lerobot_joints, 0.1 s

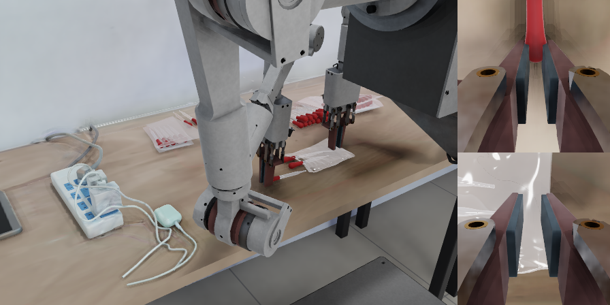R joints 119 -95 -115 -101 11 130 33, 315 -119 29, -1 1 -100, -2 -100 -1, 12. L joints -94 -99 156 -120 1 131 27, 281 115 28, 0 3 -100, -100 3 0, 8. Camera -372 612 569, 74 -45 -50, -53 -85 -1
{"right_j1.pos": 119.2, "right_j2.pos": -95.3, "right_j3.pos": -115.5, "right_j4.pos": -101.2, "right_j5.pos": 11.1, "right_j6.pos": 129.6, "right_j7.pos": 33.3, "right_grip.pos": 16, "left_j1.pos": -93.9, "left_j2.pos": -98.9, "left_j3.pos": 155.7, "left_j4.pos": -119.6, "left_j5.pos": 1.3, "left_j6.pos": 130.5, "left_j7.pos": 26.7, "left_grip.pos": 11}

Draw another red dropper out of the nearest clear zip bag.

{"right_j1.pos": 119.2, "right_j2.pos": -95.3, "right_j3.pos": -115.5, "right_j4.pos": -101.2, "right_j5.pos": 11.1, "right_j6.pos": 129.6, "right_j7.pos": 33.3, "right_grip.pos": 16, "left_j1.pos": -93.2, "left_j2.pos": -99.3, "left_j3.pos": 154.5, "left_j4.pos": -120.2, "left_j5.pos": 3.0, "left_j6.pos": 131.7, "left_j7.pos": 28.9, "left_grip.pos": 5}
